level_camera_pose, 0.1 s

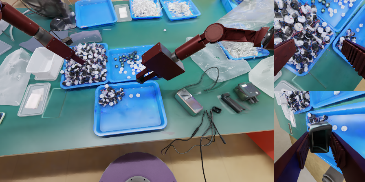R 19 461 333, -71 71 -4, 71 71 5, 30. L -272 430 419, 37 91 19, 72 -15 -68, 72. Base. Head 0 60. Camera 610, -1 87 50, 100 1 0
R505615333429571496571571505030 L432607355537591519572485432072 B500500500 E500500

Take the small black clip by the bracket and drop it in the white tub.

R504615333429570497570571504019 L444607350545587519561485422072
